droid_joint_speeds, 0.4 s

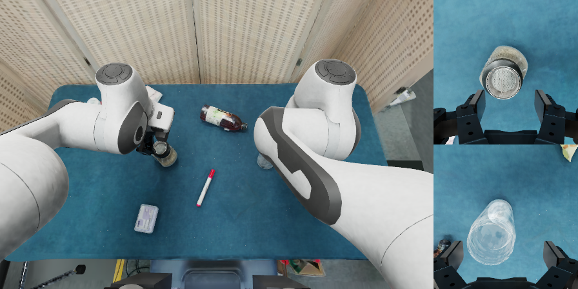R joints -17 -8 22 -138 6 132 44, 476 -210 219, 2 2 -100, -100 -1 -2, 85. L joints -4 1 -3 -136 0 136 47, 492 187 178, -1 1 -100, -99 16 1, 52. Camera 193 -20 870, 39 1 -92, 2 -100 0

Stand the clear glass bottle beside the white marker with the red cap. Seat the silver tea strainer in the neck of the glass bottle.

[0.02, 0.06, 0.01, 0.06, -0.03, 0.00, 0.05, 0.00, 0.00, 0.06, 0.00, 0.02, 0.01, 0.04, -0.01, 0.39]
